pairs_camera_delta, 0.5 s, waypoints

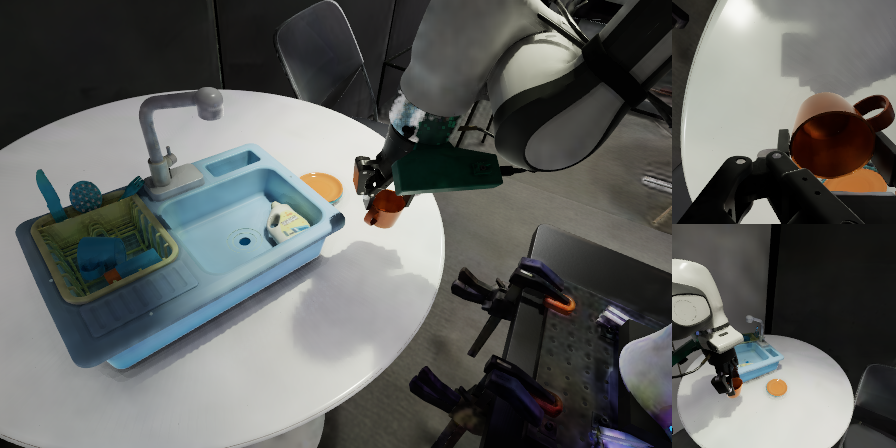R 82 -36 644, -17 55 82, -97 7 -25, 58. Camera 520, 10 -72 -69

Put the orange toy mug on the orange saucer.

position x=-31 y=-75 z=+60 rotation rx=-2.9 ry=+17.3 rz=+14.2 grip=-40
